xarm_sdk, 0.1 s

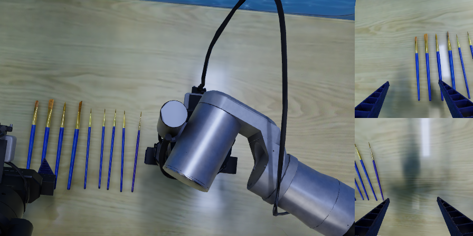R 298 -74 75, 0 8 -100, -1 -100 -8, 92. L 275 242 75, 57 13 -81, 1 -99 -16, 94. Camera 244 -62 971, 15 2 -99, 10 -99 0
right.set_servo_cartesian([297.5, -74.1, 74.5, -175.2, -0.1, -0.4])
right.set_gripper_position(752)
left.set_servo_cartesian([274.5, 242.2, 74.8, -168.9, -34.1, -5.8])
left.set_gripper_position(773)

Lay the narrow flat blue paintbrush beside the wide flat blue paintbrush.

right.set_servo_cartesian([293.2, -83.0, 76.5, -174.7, 0.0, 0.1])
right.set_gripper_position(850)
left.set_servo_cartesian([276.9, 241.8, 76.3, -168.9, -34.6, -5.9])
left.set_gripper_position(850)
